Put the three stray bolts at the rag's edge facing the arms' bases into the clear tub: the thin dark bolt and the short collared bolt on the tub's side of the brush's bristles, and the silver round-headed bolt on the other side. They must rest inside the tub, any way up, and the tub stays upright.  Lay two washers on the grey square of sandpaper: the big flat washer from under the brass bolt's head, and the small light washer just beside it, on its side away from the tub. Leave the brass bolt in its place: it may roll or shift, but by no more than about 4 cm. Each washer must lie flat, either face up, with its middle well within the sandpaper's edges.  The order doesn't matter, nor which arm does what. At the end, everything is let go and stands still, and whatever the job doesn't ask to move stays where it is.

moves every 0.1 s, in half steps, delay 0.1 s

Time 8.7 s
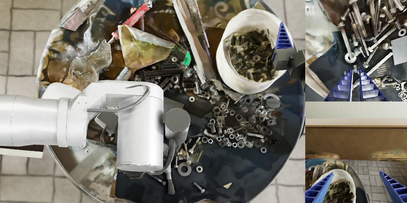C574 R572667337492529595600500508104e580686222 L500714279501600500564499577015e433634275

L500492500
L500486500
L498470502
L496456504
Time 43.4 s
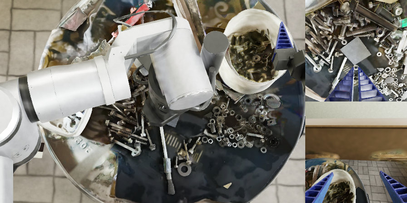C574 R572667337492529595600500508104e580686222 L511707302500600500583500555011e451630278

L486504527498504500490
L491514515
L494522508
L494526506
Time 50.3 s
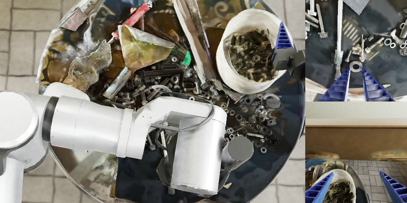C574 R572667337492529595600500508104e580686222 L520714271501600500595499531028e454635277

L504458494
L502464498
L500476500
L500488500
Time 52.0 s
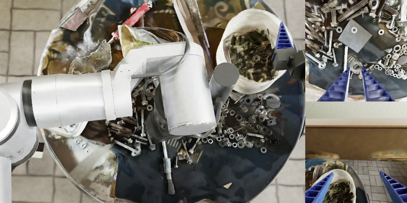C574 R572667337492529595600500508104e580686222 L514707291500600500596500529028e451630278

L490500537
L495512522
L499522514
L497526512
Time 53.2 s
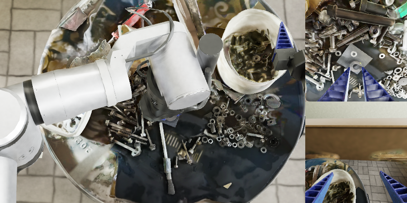C574 R572667337492529595600500508104e580686222 L511714302501600500595499531028e452633277

L500506500498500500514
L500502500498500500510
L500502498500500500506
hold
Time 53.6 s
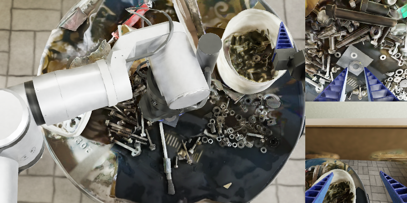C574 R572667337492529595600500508104e580686222 L511715302501600500595499531038e452634277

hold
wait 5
L500492500
L500486500
L502466500
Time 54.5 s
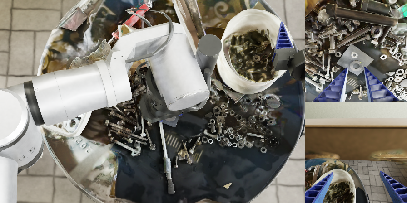C574 R572667337492529595600500508104e580686222 L511715302501600500595499531038e452634277

L502450500
L502432502500500500512
L502422500500500500512
L504428502502500498517
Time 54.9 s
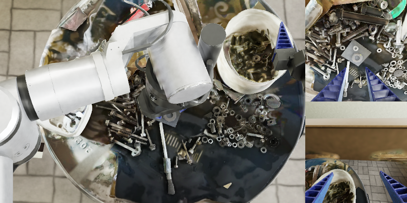C574 R572667337492529595600500508104e580686222 L510706302500600499595500531042e451629278

L504440500500502500511
L502460500500502500505
L504474502
L500488498
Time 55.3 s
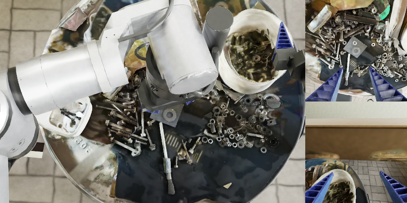C574 R572667337492529595600500508104e580686222 L511694302501600500595500531059e451623278

L502492498e502486500
L502496498e502488500
hold
hold
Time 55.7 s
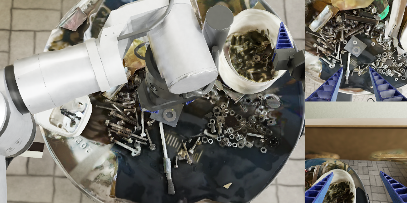C574 R572667337492529595600500508104e580686222 L511693302501600500595500531059e451622278

hold
hold
hold
hold
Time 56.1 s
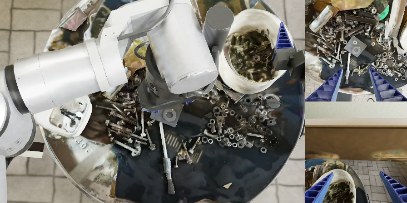C574 R572667337492529595600500508104e580686222 L511692302501600500595500530059e451621278

hold
hold
hold
hold
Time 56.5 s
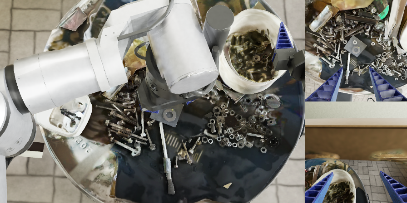C574 R572667337492529595600500508104e580686222 L511692302501600500595499530059e451621278

hold
hold
hold
hold
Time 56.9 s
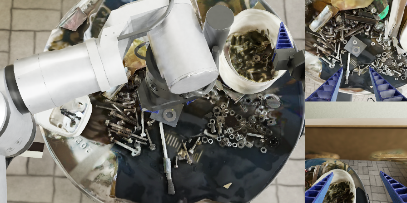C574 R572667337492529595600500508104e580686222 L511692302501600500595499530059e451621278

done
